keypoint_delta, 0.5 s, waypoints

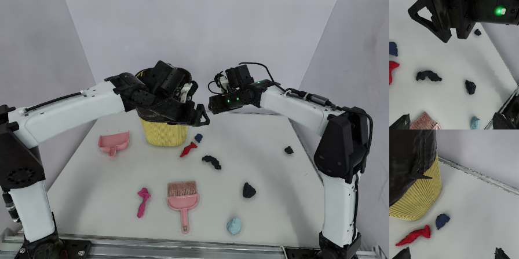R 106 437 645, -33 65 68, 91 2 42, 77. L 11 385 476, 64 68 37, 74 -40 -54, 84. Camera 682, 1 66 75, 100 -2 0

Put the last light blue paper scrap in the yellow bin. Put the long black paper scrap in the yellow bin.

R492613430544571427551556434 L618610362424592499390518493
